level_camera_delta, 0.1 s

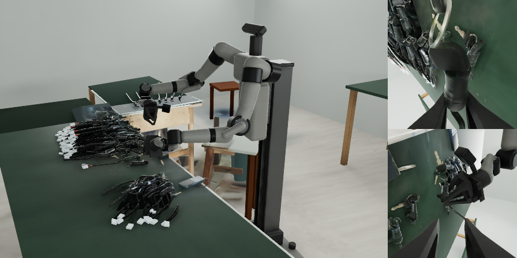R -203 651 1895, 26 42 -87, 14 -91 -39, 27. L -227 741 1718, -57 59 57, 22 78 -59, 19. Camera 829, 0 34 94, 100 0 0

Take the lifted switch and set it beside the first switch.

R500500501500500500499 L492503488482500494487
